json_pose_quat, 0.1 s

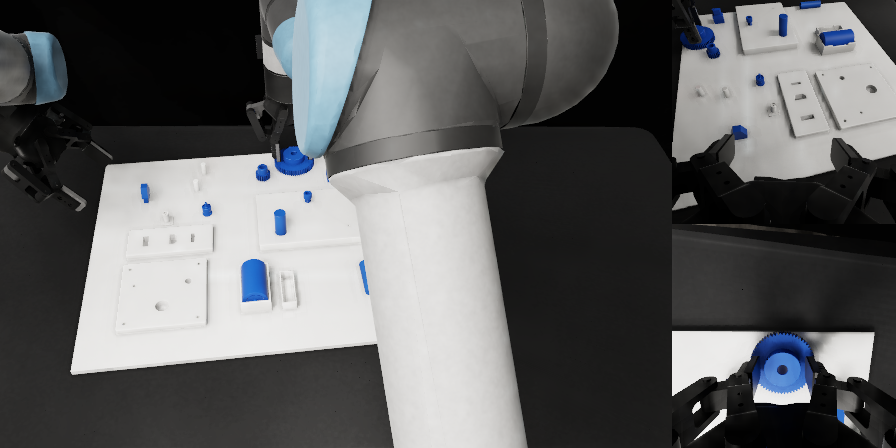R 721 14 35, 0 0 -100, 7 -100 0, 41. L 598 287 85, -13 -69 -71, -98 19 0, 85. Camera -119 4 697, 71 -5 -70, -6 -100 1
{"right": {"position": [0.721, 0.014, 0.035], "rotation": [0.000, -0.999, -0.037, 0.000], "gripper": 0.041}, "left": {"position": [0.598, 0.287, 0.085], "rotation": [0.295, 0.589, -0.711, 0.243], "gripper": 0.085}}

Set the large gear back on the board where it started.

{"right": {"position": [0.720, 0.015, 0.041], "gripper": 0.066}, "left": {"rotation": [0.295, 0.589, -0.712, 0.244]}}
